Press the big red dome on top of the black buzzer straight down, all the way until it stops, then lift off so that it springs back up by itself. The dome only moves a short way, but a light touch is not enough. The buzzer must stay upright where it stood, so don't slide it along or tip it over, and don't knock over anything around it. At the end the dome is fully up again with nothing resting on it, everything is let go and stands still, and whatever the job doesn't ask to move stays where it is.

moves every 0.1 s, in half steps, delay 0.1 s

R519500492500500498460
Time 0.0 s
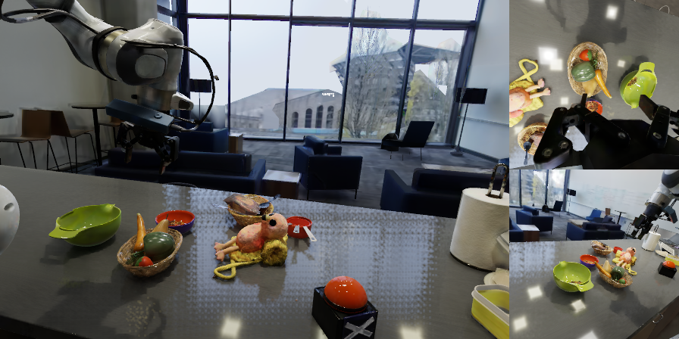C515 R427554436475596515404474510088e403454319

R540500484498500498460
R581502469498500496460
R618502453495498492460
R646504440493498493460
R660504434493496491460
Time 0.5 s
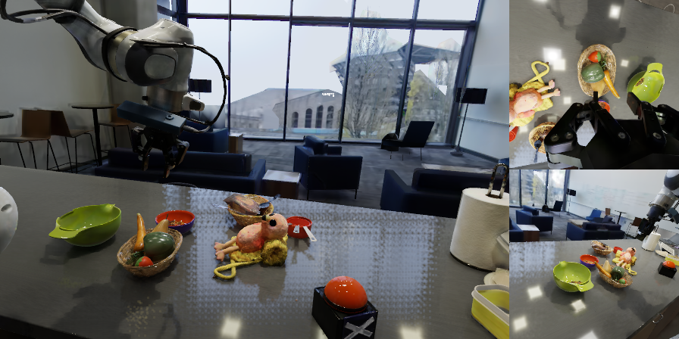C515 R440555431478596515404477512044e404454319

R666504436491496491460
R668506436491496491466
R668508438489496493476
R670512439489496493486
R670514439489494491500
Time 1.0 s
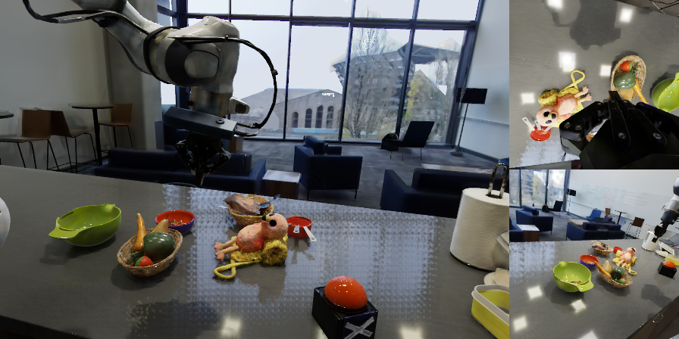C515 R467556419484598513403482513002e407454321

R673518441489494491500
R671522441487494491500
R673524441487496491500
R673528441487496493500
R675532441487496493500
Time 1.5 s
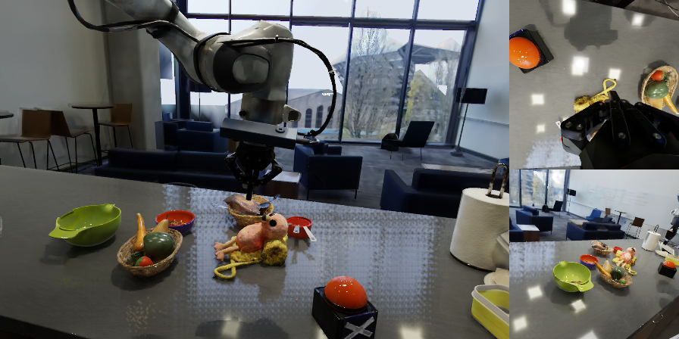C515 R498560407490599510402489514000e415455331

R675538441489494493500
R673544445489496493500
R670554449491496493500
R670564453491496493500
R653572463493496493500
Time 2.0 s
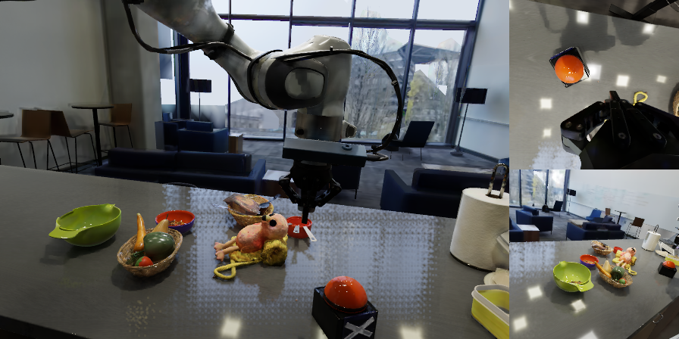C515 R529569393496600503401495514000e429462345

R638576471495496492500
R607568482495496494500
R580556491497496494500
R553532502
R535512508
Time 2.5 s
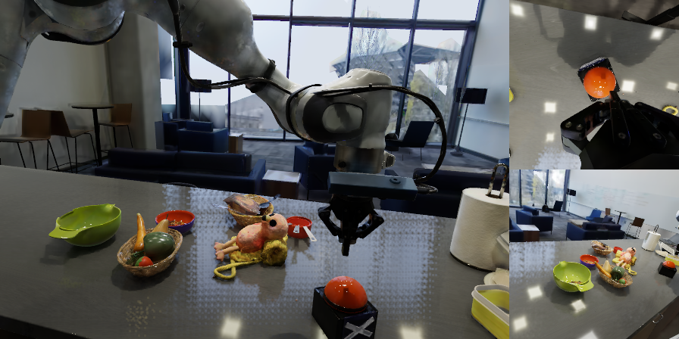C515 R545581387498600499401499513000e440470354

R523498512
R519492510
R515492508
R513496507
R511498505
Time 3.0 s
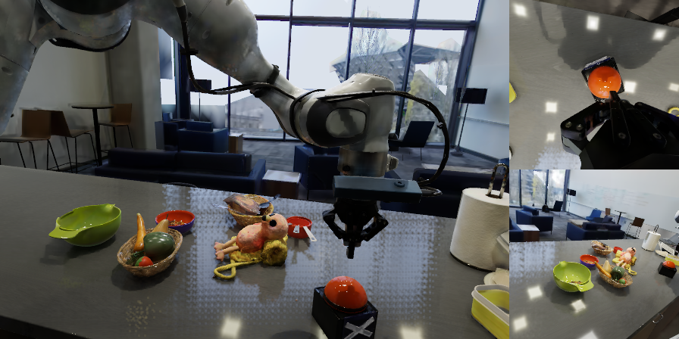C515 R548581388500600499401500512000e442472355

R508500503
R504502502
hold
hold
hold
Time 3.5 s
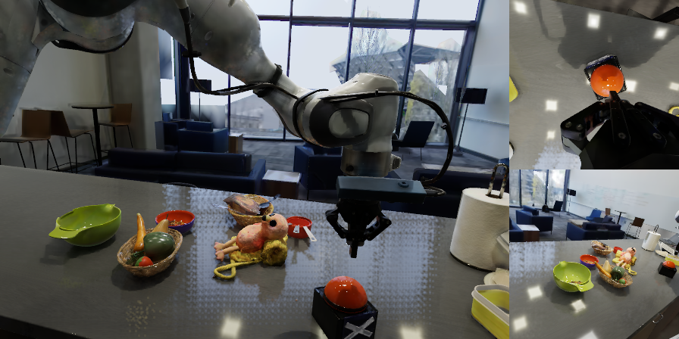C515 R549582388500600500401500512000e443473355

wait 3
R496508500
R496518500
R494536503
R494550503
R496556500
R496558500
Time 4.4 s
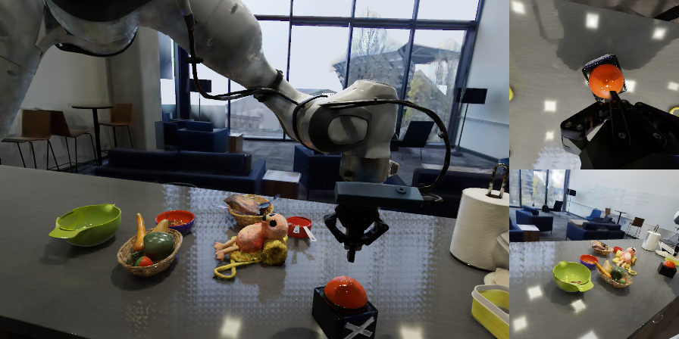C515 R548586389499600500401499512000e444474356

R496550498
R498540498
R498528496
R498522496
R498516496
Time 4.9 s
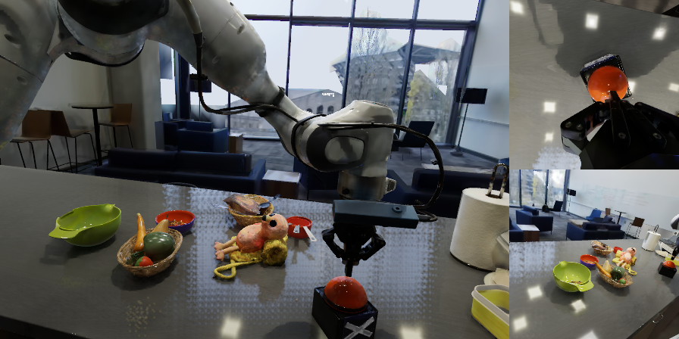C515 R548594389499600499401499512000e446477359

R498514498
R498514498
R498514498
R498514498
R496514496
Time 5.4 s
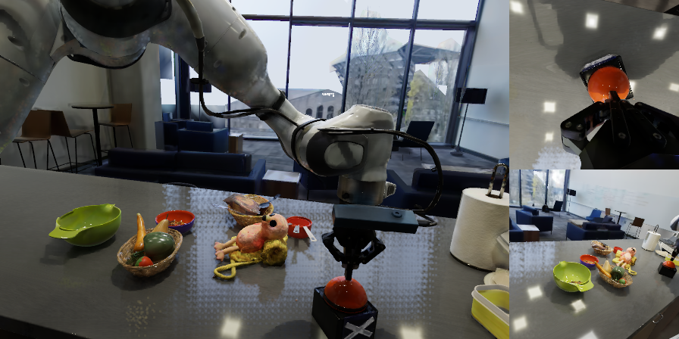C515 R548596389499600500401499512000e447478359

R496514496
R496514496
R494514497
R491516495
R491516495
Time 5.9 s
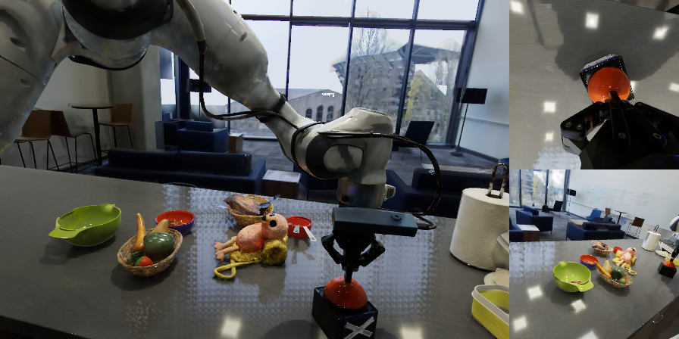C515 R548597389499600500401499512000e447478359

R491514495
R491512495
R491510495
R491508495
R491508495
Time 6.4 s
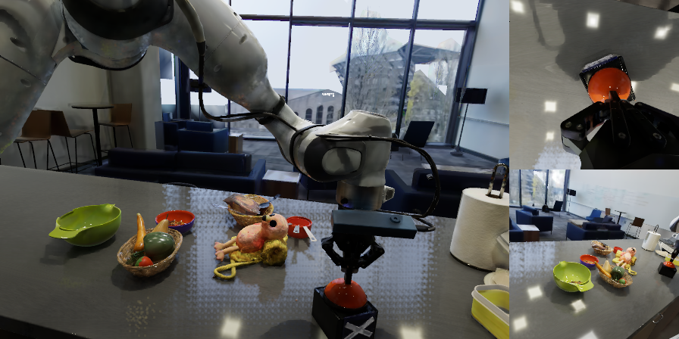C515 R548598389500600500401500512000e447478359

R491508495
R491508495
R491508495
R491508495
R491508495
R491508495
R491508495
R496492496
R500478500
R500442500
R500408500
R498370498498500502540
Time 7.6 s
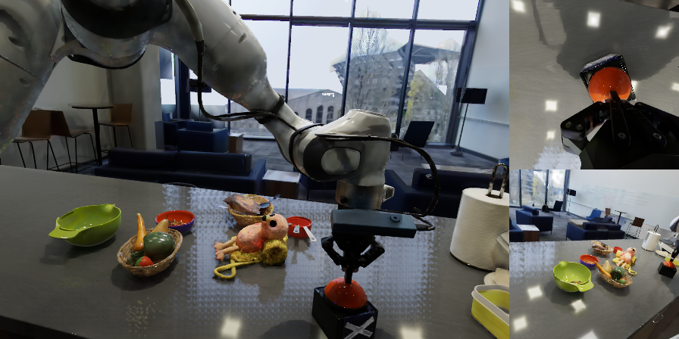C515 R549595390500600501401500512000e446476358

R495346494498502502540
R493356493496502502540
R491378493494504503540
R491420491494504503540
R493454491492504501540
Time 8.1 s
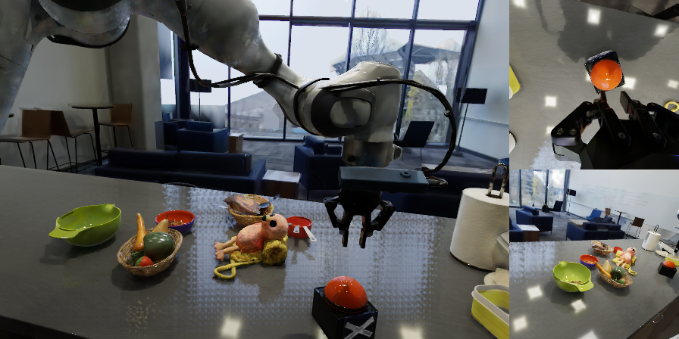C515 R549574390500600504401500510041e441471353

R493476491492504501540
R495484490490504501537
R493486491492506501528
R495486490492506501518
R495484494494504501509
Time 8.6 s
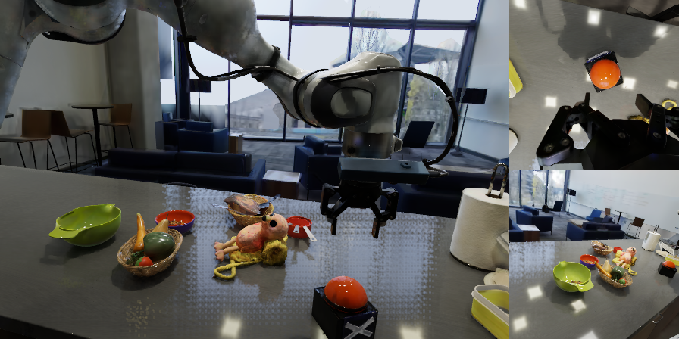C515 R549573390500600502401500511084e440470352

R498486496
R500488498
R500492498
hold
hold
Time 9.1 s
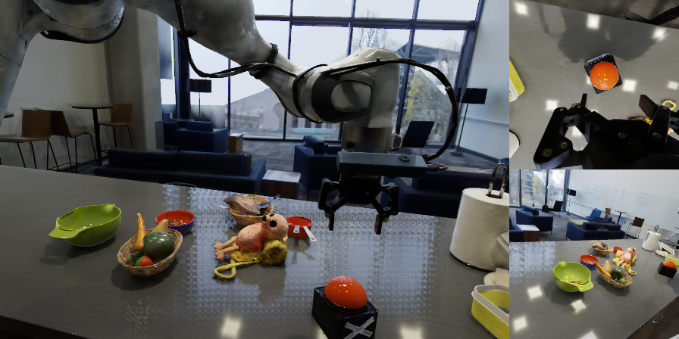C515 R548571389500600500401500513088e440470353

hold
hold
hold
hold
hold
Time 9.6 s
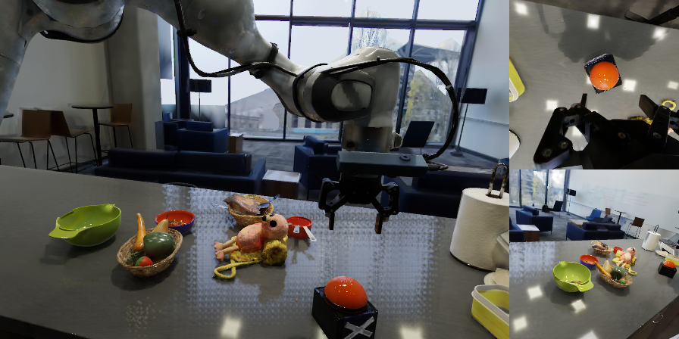C515 R548571389500600500401500513088e440469353

hold
hold
hold
hold
hold
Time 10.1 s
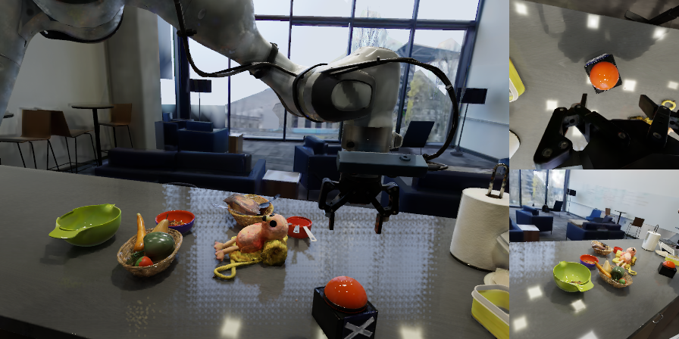C515 R548571389500600500401500513088e440469353

hold
hold
hold
hold
hold
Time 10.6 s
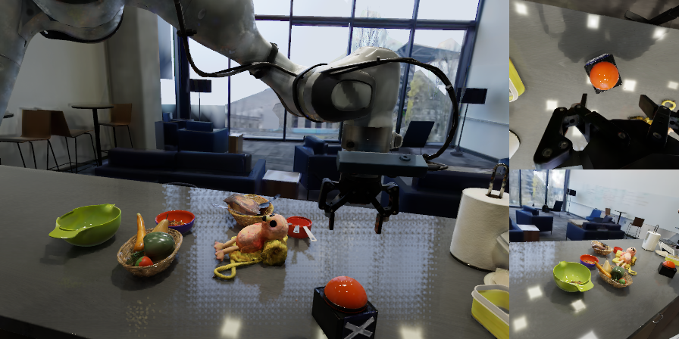C515 R548571389500600500401500513088e440469353

done
